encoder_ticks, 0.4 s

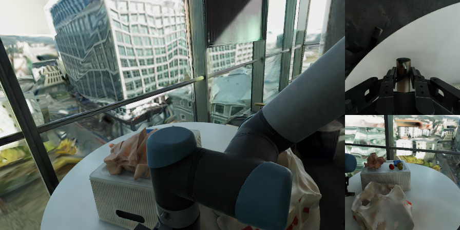R joints -157 -73 123 -140 -90 -91, 386 313 69, 1 0 -100, 91 42 1, 24. Camera 169 431 491, 80 -49 -34, -55 -83 -11
266,1212,3445,458,1026,1010,24

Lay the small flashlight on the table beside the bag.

267,1271,3462,388,1025,1011,0
